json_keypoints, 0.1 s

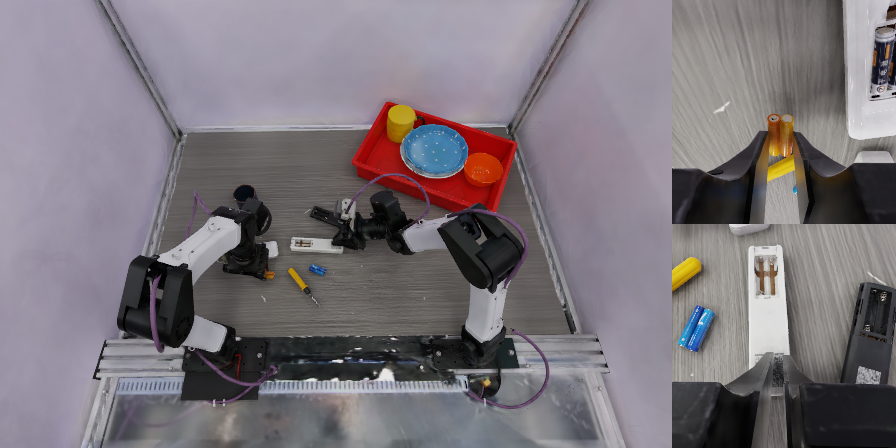R 301 31 39, 12 91 -40, 99 -13 -1, 7. L 204 228 44, -3 14 -99, 100 -7 -4, 19. Camera -166 16 953, 49 1 -87, -1 -100 -2
{"right": {"points": [287.4, -78.8, 86.1, 287.9, 32.4, 38.8, 314.8, 28.8, 38.5]}, "left": {"points": [207.7, 211.2, 162.8, 223.5, 226.6, 43.3, 185.0, 229.4, 44.8]}}

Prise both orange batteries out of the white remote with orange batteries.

{"right": {"points": [276.5, -83.3, 69.7, 271.7, 24.7, 15.8, 298.9, 21.3, 13.6]}, "left": {"points": [206.0, 215.4, 152.4, 218.3, 231.3, 33.4, 193.2, 233.1, 33.7]}}
